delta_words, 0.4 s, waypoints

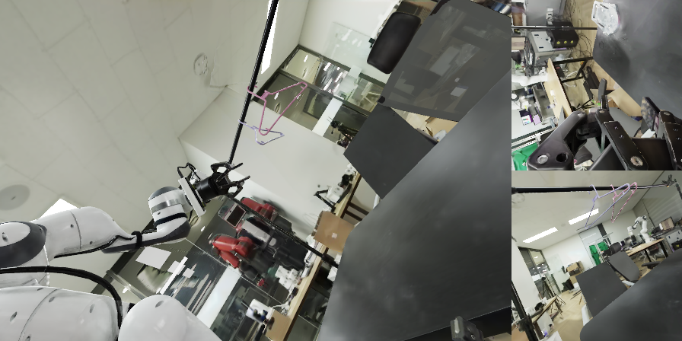R 221 -188 763, 65 57 -50, -41 82 41, 44. Camera 353, 30 -19 93, 53 85 0

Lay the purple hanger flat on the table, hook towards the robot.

R right 93 up 22 away 144 tipnear 13 ccw 21 tipright 23 close 1
